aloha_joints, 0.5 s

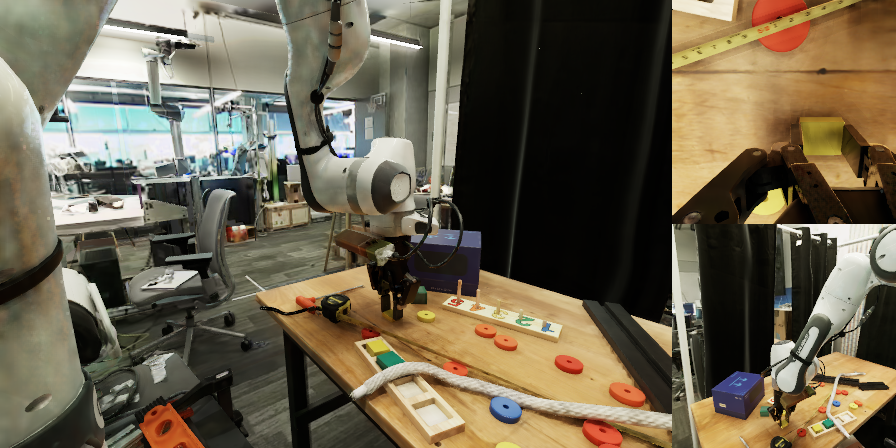R joints 3 30 5 -124 -6 155 23, 556 88 18, 0 1 -100, 16 99 1, 31. Camera 54 -315 338, 65 73 -21, 75 -67 -2
[0.060, 0.527, 0.083, -2.167, -0.111, 2.709, 0.394, 0.37]

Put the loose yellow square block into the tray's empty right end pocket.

[0.022, 0.361, 0.087, -2.272, -0.084, 2.648, 0.382, 0.00]
